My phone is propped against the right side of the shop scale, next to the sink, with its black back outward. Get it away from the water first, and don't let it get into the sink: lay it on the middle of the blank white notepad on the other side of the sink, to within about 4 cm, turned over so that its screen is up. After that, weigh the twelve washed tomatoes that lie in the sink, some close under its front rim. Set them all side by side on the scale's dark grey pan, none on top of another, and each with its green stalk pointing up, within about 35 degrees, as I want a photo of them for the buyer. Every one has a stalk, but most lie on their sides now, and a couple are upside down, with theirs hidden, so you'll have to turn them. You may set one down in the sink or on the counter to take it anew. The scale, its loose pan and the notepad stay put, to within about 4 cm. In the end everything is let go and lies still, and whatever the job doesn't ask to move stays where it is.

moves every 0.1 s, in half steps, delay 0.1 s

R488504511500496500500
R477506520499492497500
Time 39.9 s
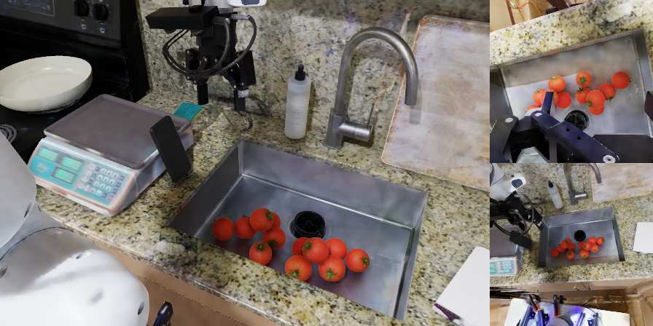C539 R488598407505595470425524562089e445505318

R449512540494466494500
R428514558489442488500
R419526574480416483500
R420536583473402480500
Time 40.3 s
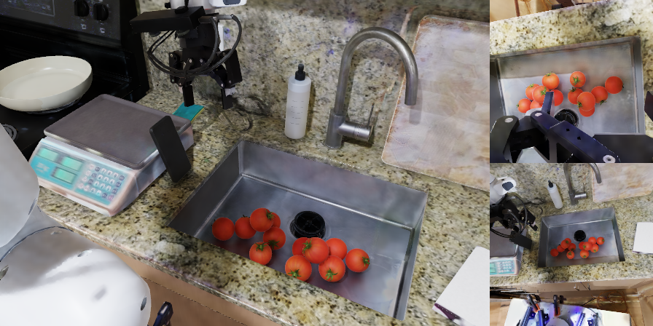C539 R479601412515593468415529543089e445506321

R427548588461398483500
R432556591454398485500
R436560593443402488500
R438560593437406488500
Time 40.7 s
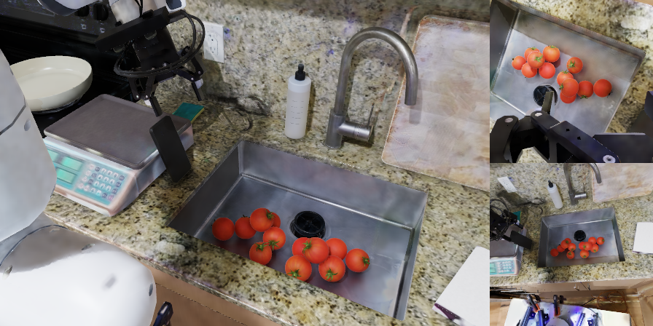C539 R466608422543584466410541488089e445509334

R436558597428412489500
R436556599423418490500
R435552603418426492500
R431548606414432493500
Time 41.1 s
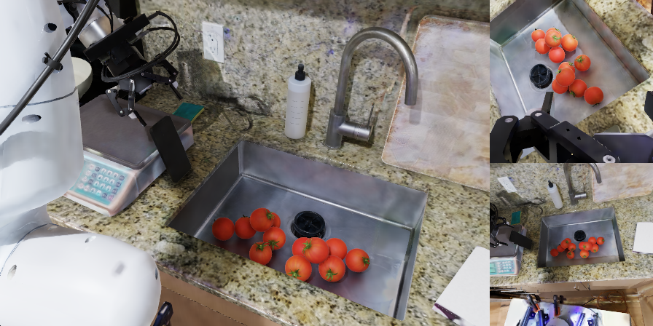C539 R456617433565567463430532436089e445520356

R436538603422446493500
R440530600432458495500
R459524579451476496500
R481516559467488498500
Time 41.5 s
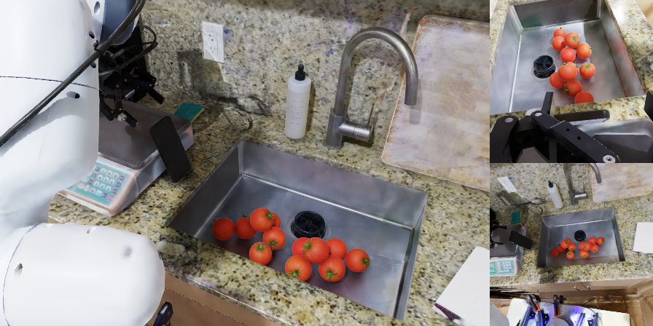C539 R446623445577551462452507413089e439537374

R498506539481496500500
R506494525490500499500
R507484517
R504480514
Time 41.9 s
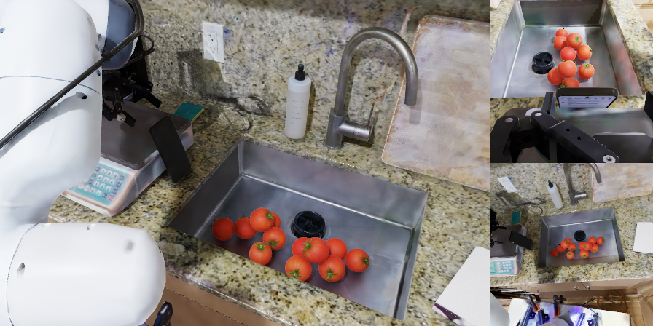C539 R445626448577548459453500412089e436546380

R503482511
R501486509
R502490507
R503496505
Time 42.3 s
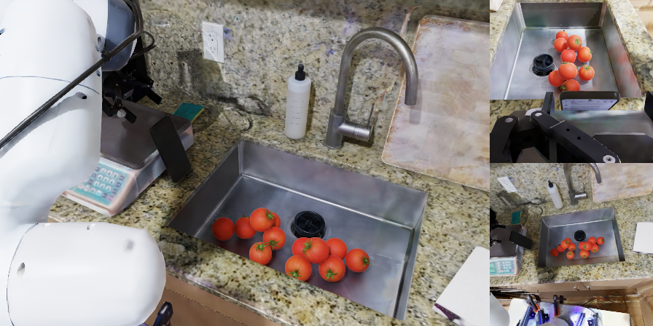C539 R445624449578548459453500412089e436546380

hold
hold
hold
hold
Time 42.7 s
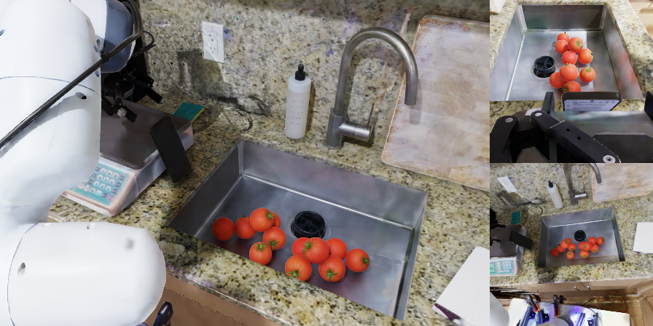C539 R446624450578547459453500412089e435547380

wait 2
R508510494
R518520489
R534550480
R549580472499498502500
R549590474
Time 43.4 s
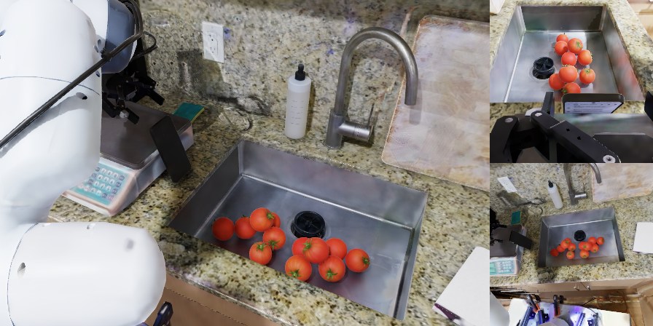C539 R448628448578546458453499412089e436548381

R542586474
R528562480506498502500
R515540486508498503500
R505522491508498501500
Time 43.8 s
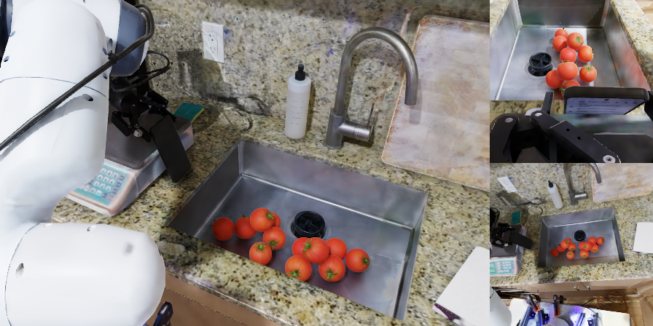C539 R454638446578545457454497412089e439549382

R503512492508498501500
R502510494508498501500
R502510494508498503500
R502510494508498503500
R503508492508500503500
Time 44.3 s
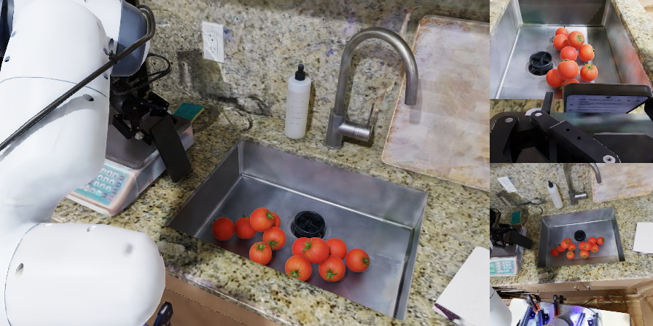C539 R454639446578546458454498411089e440548382

R503506491
R503500491
R501498490
R498496493
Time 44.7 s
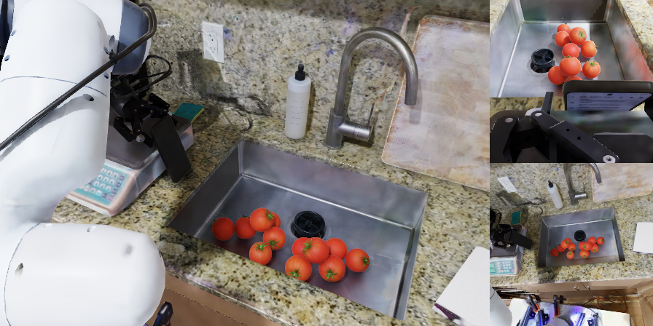C539 R454640446578547459454500411089e440547381

R497498495
R497500497
R496502499
R498504499
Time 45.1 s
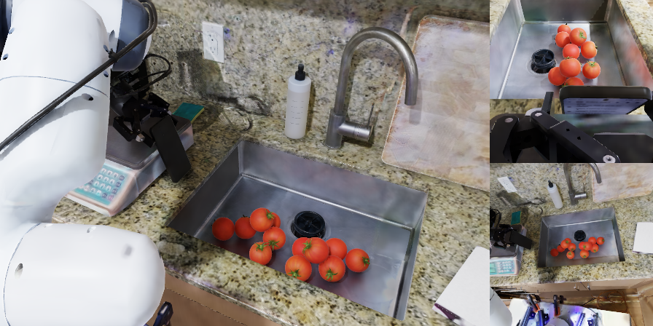C539 R454639445578547460454500411089e441546380

R498504499
R498504499
R498504499
R497504501
R497504501
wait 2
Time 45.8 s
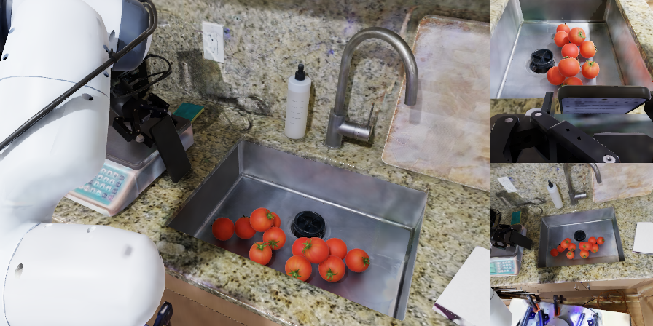C539 R454639445578548460454500411089e441546380

hold
R499502504500500500460
R499502504500500500460
R499502502500500500460
R499502502498500499460
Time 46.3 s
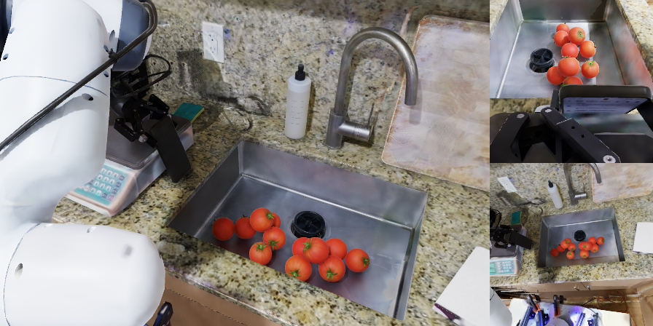C539 R454639445578548460454500411074e441546380

R499502502498500499460
R499500502498500499460
R499494502498500499460
R499488502
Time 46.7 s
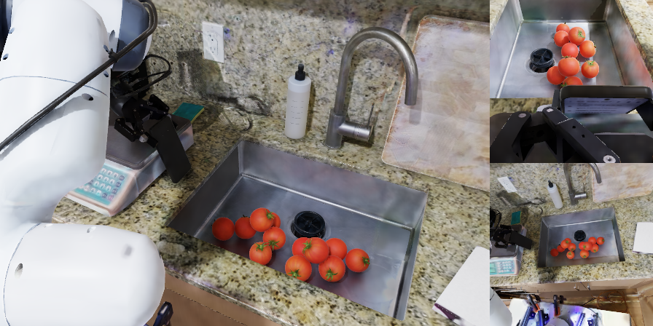C539 R454639445578548460454500411074e441545380

R506456500
R511424497
R552398475502500501490
R595376449504502501490
R637386423513506506490
R665408403521506513490
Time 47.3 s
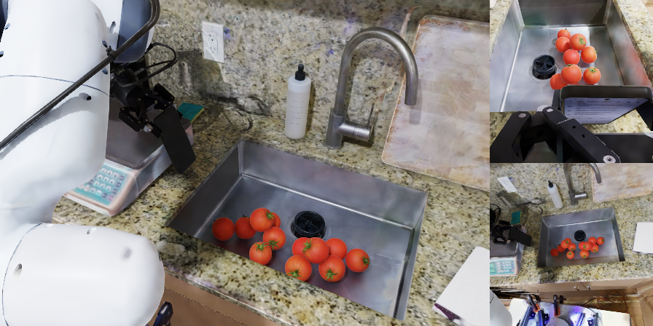C539 R465628443575552459450503414074e447535372

R675436389534510519490
R675452377542514520490
R665464371551520523490
R656468370558526523490
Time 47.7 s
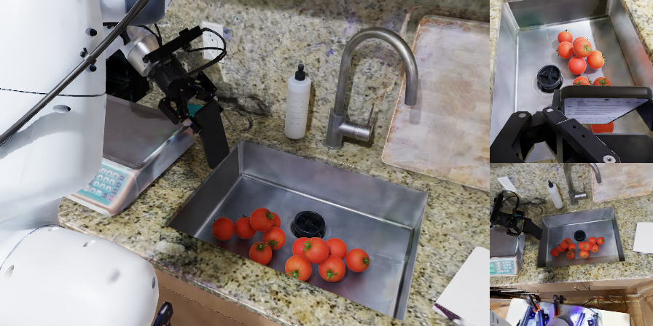C539 R489624435564568463441512420074e455521356

R650474370561532524490
R645476373562538523490
R643480374562540523490
R639486377560542522490
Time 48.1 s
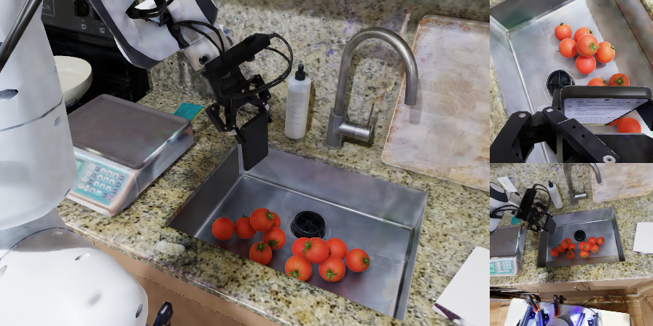C539 R516623419543587478420526445074e456509334

R639490379559544519490
R637494383557546519490
R634498386556548516490
R633500390554550514490
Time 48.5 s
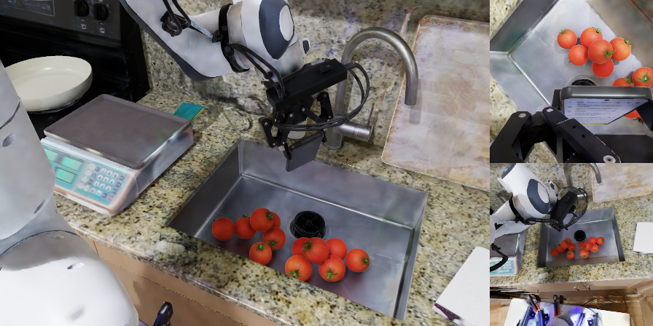C539 R538623405531595494408528474074e456507324

R632502394553550511490
R633504396552550509490
R632506398551550504490
R634512399552552502490
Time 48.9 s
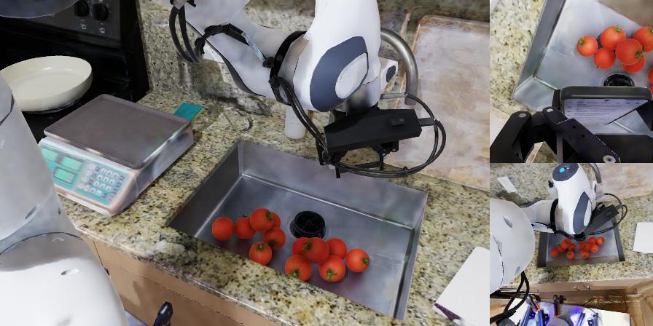C539 R560623389526596513404524511074e460507320

R629518403549550499490
R626520405547548499490
R618520410544544495490
R617518419542540493490
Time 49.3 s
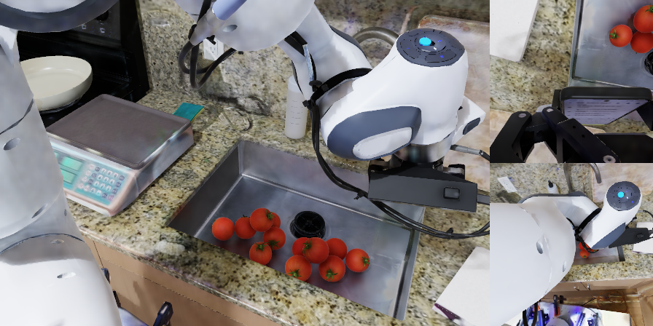C539 R579626373530590530412515545074e467508320

R620520417542538488490
R623526414540536488490
R626550411538532487490
R624572410536526487490
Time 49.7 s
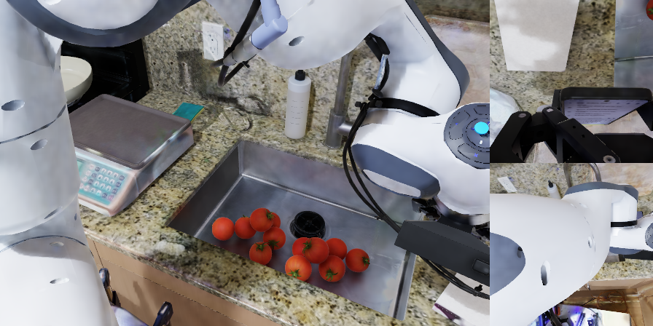C539 R595630358543581541426505567074e477512322

R604608435527516490490
R584638456518508491490
R558636485509500492490
R537624508504494493490
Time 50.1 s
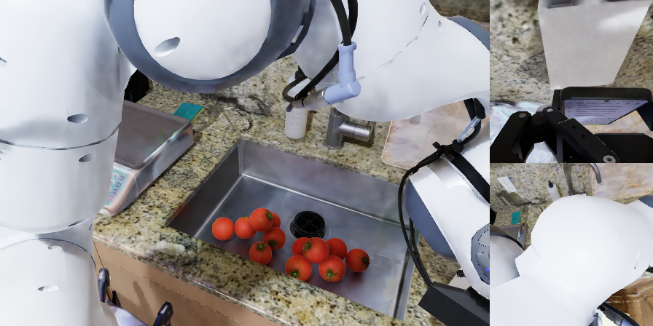C539 R606648346550574545434499575074e492520324

R525586519502492494490
R520550521502492494490
R520518517503494492490
R516500514503494492490
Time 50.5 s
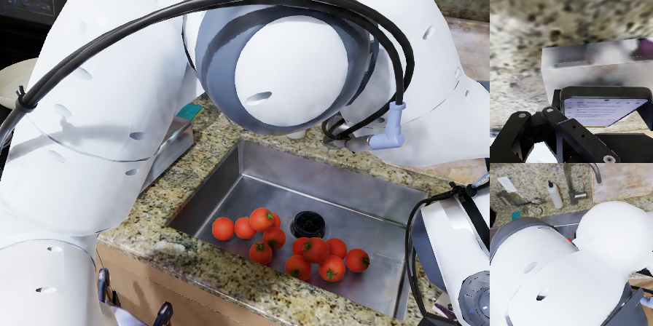C539 R608662347549574545433499574074e501528326

R509494511502494494490
R507494511502494494490
R504492512502494494490
R503492511502494494490
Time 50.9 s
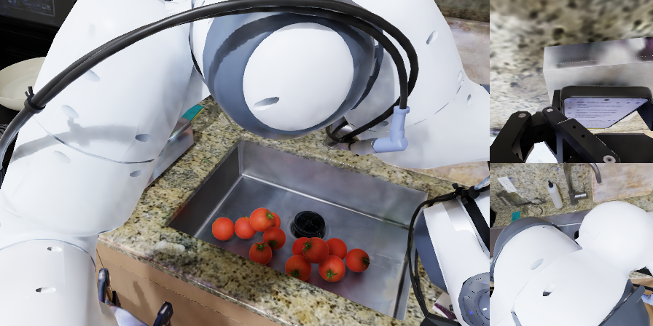C539 R609662347550574545433499575074e502529326

R503492511502494494490
R503492509503494497490
R503494505
R502494501
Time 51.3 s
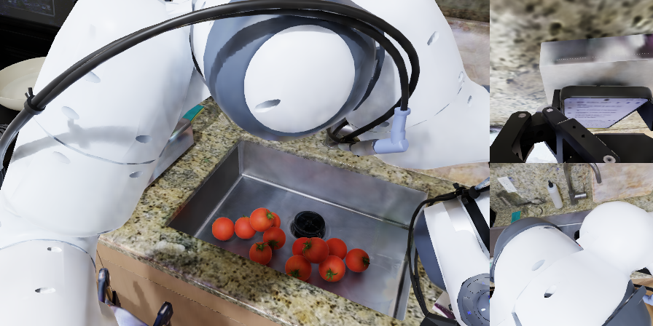C539 R609661348550573547432500573074e502529326

hold
hold
hold
R497500503
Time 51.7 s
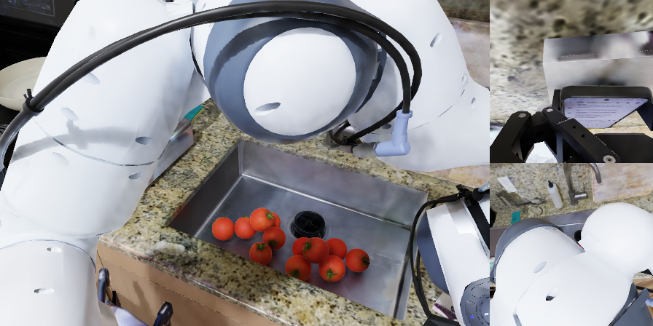C539 R610661348550572548431500573074e502529325

hold
hold
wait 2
R498500499500500500515
R498498499500500500515
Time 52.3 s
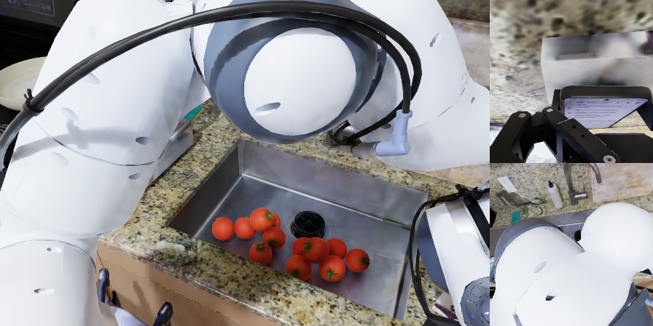C539 R610661348550572548431500572074e502529325

R497492497500502500515
R495486496500502500509
R479460493
R463436492
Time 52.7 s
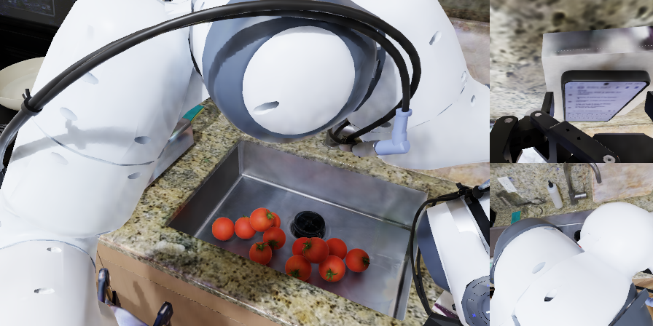C539 R610659349550572548431500572089e500527325

R417430521501504511500
R374432551501506517500
R340460584502510532484
R320486605503514543484
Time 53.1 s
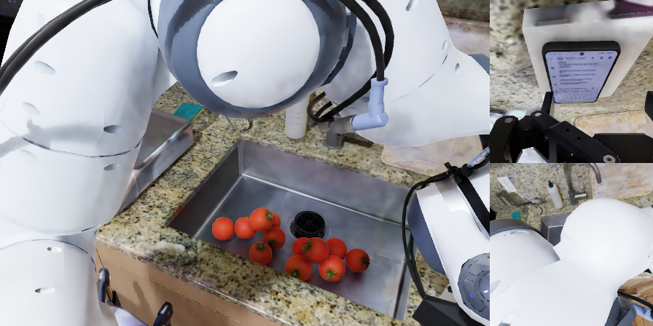C539 R601650355547573550432495573087e493521325

R319512607501520553487
R328526599500524559500
R338536590497526560500
R346540584495528559500
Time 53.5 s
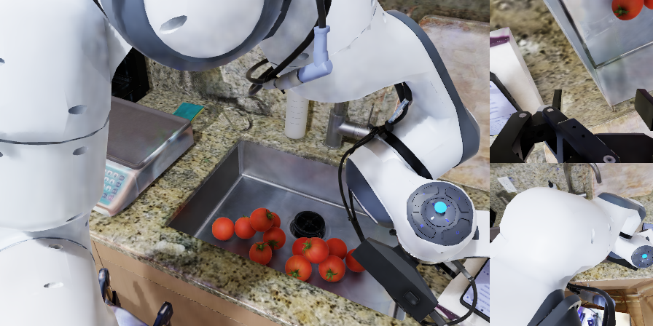C539 R577652374529582549442474577074e483516328

R349542581494530557500
R351544581490532556500
R352544584488534557500
R351544588486534556500
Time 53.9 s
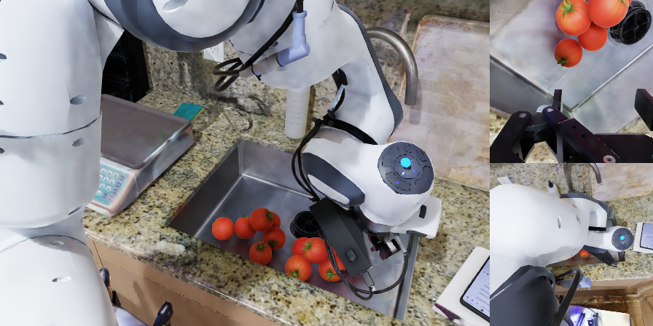C539 R556658389509589544462462584074e479515333

R350544592483534558500
R352548592481534559500
R352552590475534557500
R355556593473534556500
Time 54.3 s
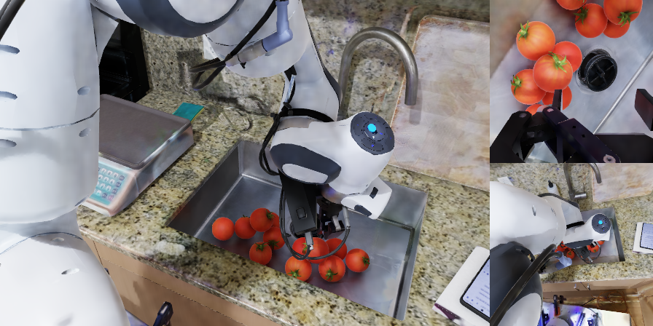C539 R533663404488592537486461591074e476516339

R373560591474530546500
R390562586477526539500
R427564560483518526500
R460564539488514517500
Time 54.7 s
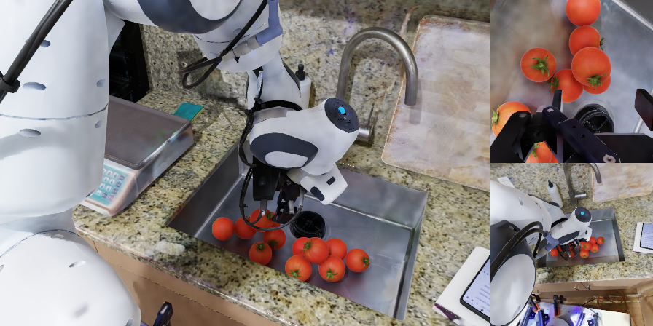C539 R514669417473592530504471595074e476519345

R487550519492510510500
R501534509496508505500
R504522508497506503500
R504514506499506504500
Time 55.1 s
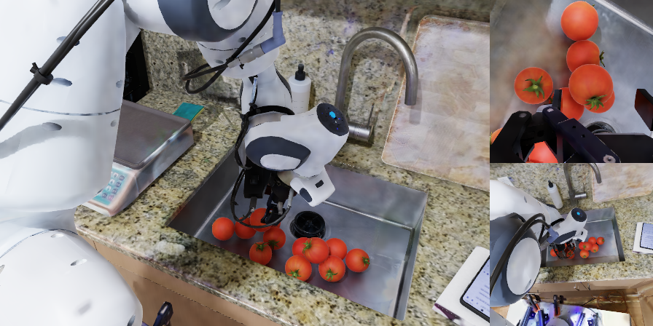C539 R512673419471592528507473596074e478523350

R503510505
R503512503
R501512503
R501510503
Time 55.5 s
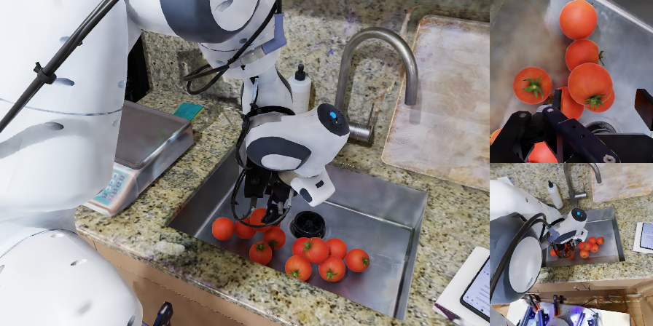C539 R512674419471592527509474596074e478523350

R499506502
hold
hold
R499496502
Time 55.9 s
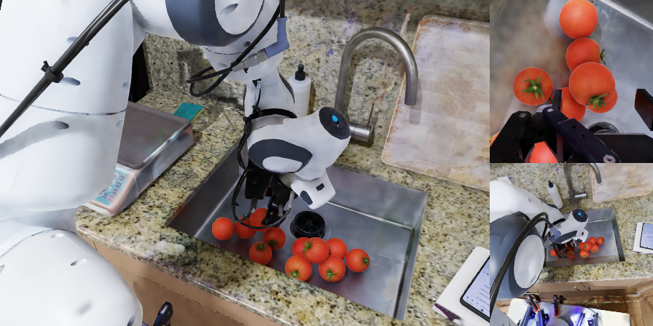C539 R512675419470591528510474596074e479524351

R497496501
hold
hold
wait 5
R501498496
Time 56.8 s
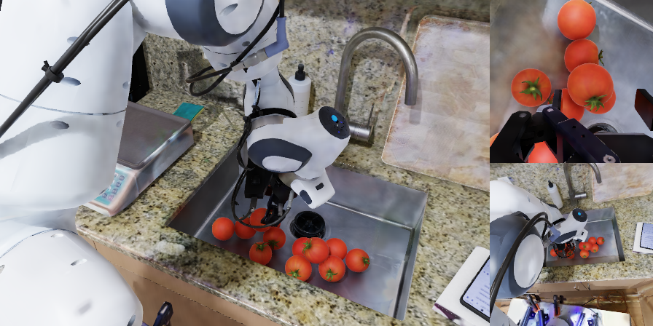C539 R512675420470591528510474596074e479525352

R501498496
R499512502
R496528507
R491560516
R486594523499498497500
R491602528
R494602530
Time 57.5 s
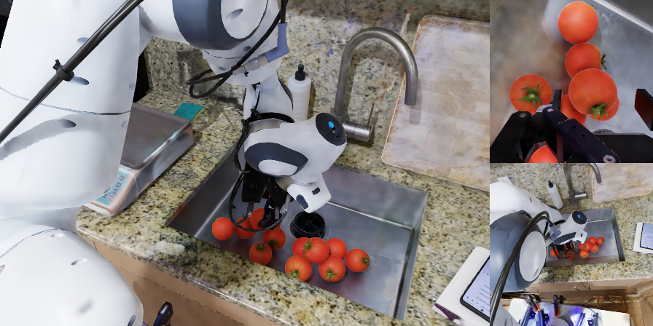C539 R509681421469591528510474596074e481527354

R502580526
R507556523
R511534518
R512520515
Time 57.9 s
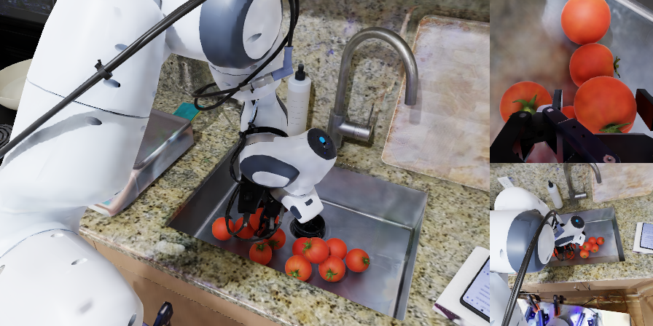C539 R508690422469591527510475596074e484533359

R511514512
R510514509
R506514508
R503514503
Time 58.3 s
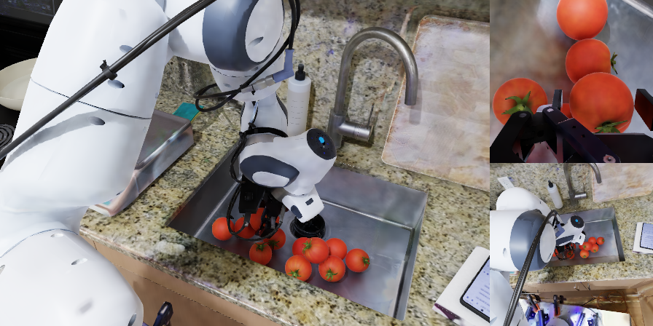C539 R509691424470592527509474596074e484535360

R502510501
R503504499
hold
R502496501
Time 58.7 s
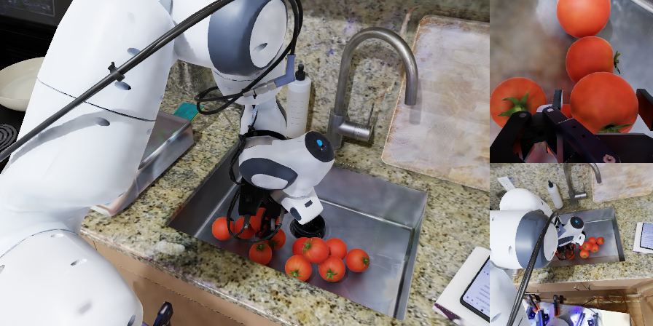C539 R509692424471592527509474596074e485536360

R500494500
R497496501
R496496499
R496496499
R499496497
R499496497
R499496497
R499496497500500500460
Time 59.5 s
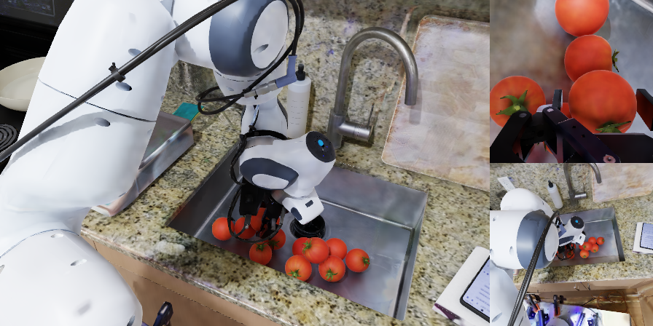C539 R509692424471591528509474596074e485536360

R499496497500500500460
R499496497500500500460
R499496497500500500460
R499490496500500500460
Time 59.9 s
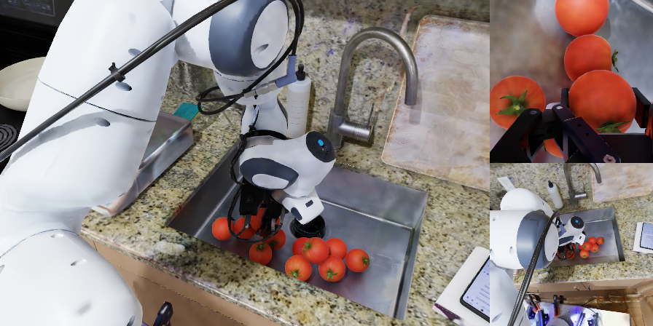C539 R509692424471591528509474596060e485536360

R500482494500500500460
R493448489500500500460
R486416485
R455374489501492498490
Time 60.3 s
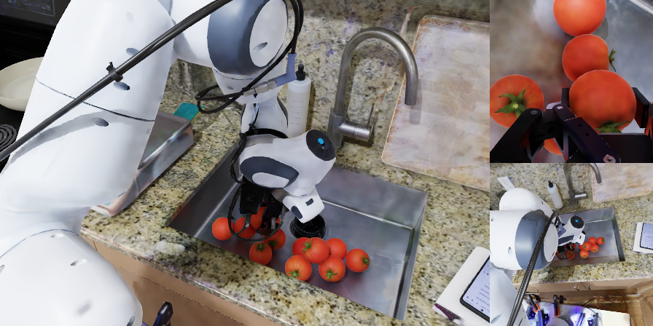C539 R510689425471591529509473596060e483532358

R425344496503486497490
R393332507507472492490
R369330514511462487490
R355342518514448482490
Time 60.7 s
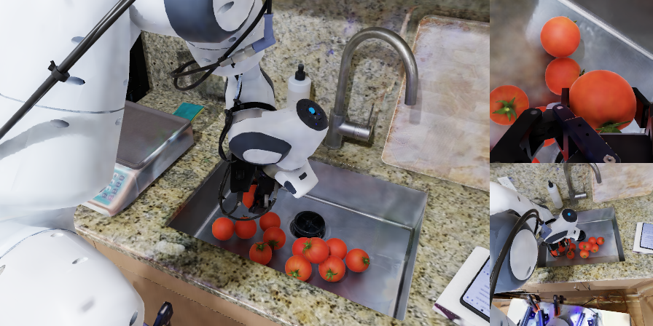C539 R500668429472591531497467594060e472521350

R351352518516440478490
R350366520519432475490
R352376521521428473490
R351388525522426471490
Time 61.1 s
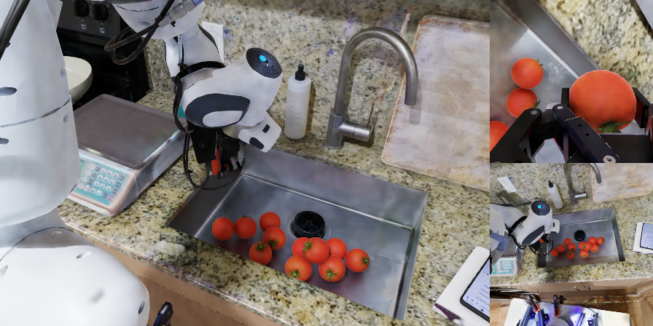C539 R478648436473591532465460585060e458511338

R348396528523426470490
R344410533523426470490
R342418538523424468490
R340432544523426468490
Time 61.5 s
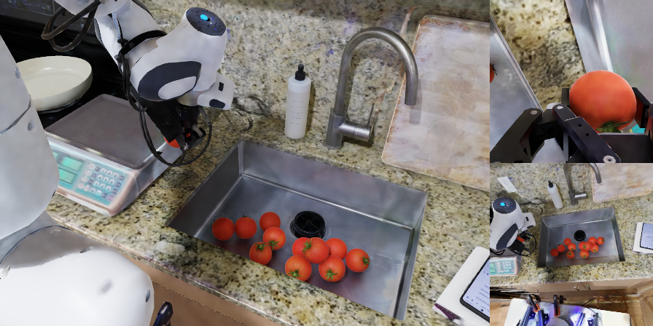C539 R453633442473591533432458560060e448507329

R342442551524426466490
R340454559524426466490
R336460568526426466490
R334470576525426468490
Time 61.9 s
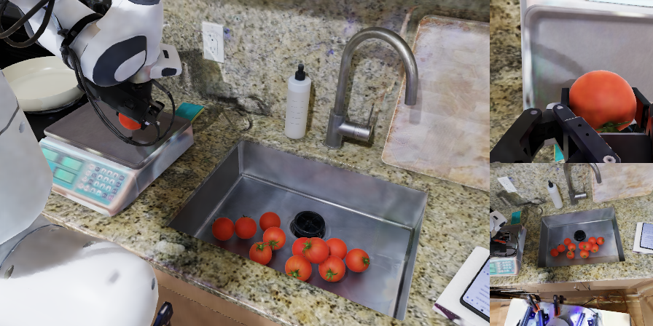C539 R424625448476591533407469520060e442507327

R330482581525424470490
R326498586521430473490
R323512591520434477490
R332546588516450482490
